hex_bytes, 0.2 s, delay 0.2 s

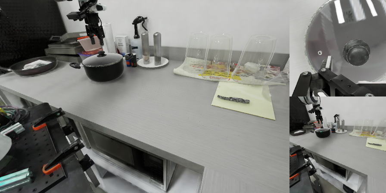R -281 182 842, -2 100 0, -73 -1 68, 88. Camera 376, -4 54 84, 100 7 0

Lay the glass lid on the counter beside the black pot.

8017F97FA800800800000
